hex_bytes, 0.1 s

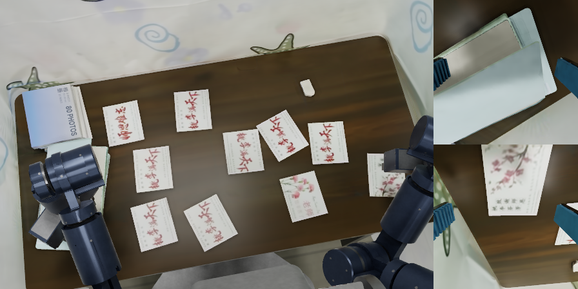R 439 1117 308, 1 98 18, -100 0 4, 92. L -313 1129 187, -5 100 -6, -49 -8 -87, 92. Camera 1211, 0 95 31, 100 0 0

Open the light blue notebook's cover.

80080080080080080002E7BC81F77F7D6772764000
